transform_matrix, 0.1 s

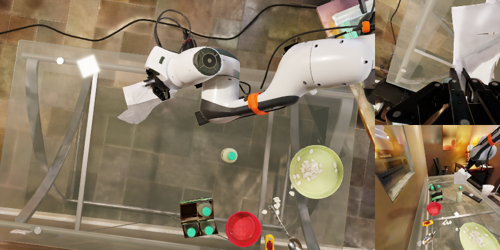R 772 -233 211, 46 -17 -87, 7 99 -16, 9. Camera 728 -5 1508, -1 -5 -100, -93 37 -1
matrix: -0.886 0.068 0.458 0.772 -0.012 0.985 -0.170 -0.233 -0.463 -0.156 -0.872 0.211; gripper: 0.009

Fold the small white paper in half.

matrix: -0.885 0.068 0.461 0.776 -0.014 0.985 -0.172 -0.234 -0.466 -0.159 -0.870 0.211; gripper: 0.000
